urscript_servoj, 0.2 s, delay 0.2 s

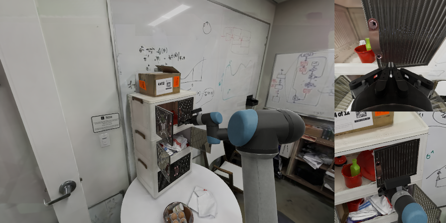R joints -206 -68 99 -184 -54 -16, 768 -68 615, 91 20 -37, 21 -98 0, 1. Camera -17 497 1009, 84 -45 -31, -47 -88 -1
servoj([-3.6001, -1.1888, 1.7339, -3.2151, -0.9508, -0.2861])
rq_move(252)

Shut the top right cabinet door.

servoj([-3.5874, -1.1724, 1.7188, -3.2153, -0.9594, -0.2785])
rq_move(255)
